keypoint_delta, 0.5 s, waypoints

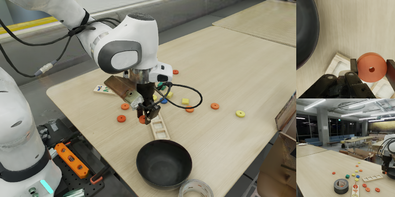R -13 494 535, 1 100 0, -65 0 76, 36. Camera 602, 0 61 79, 100 0 0

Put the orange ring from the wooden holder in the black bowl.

R573513377475500526521499471
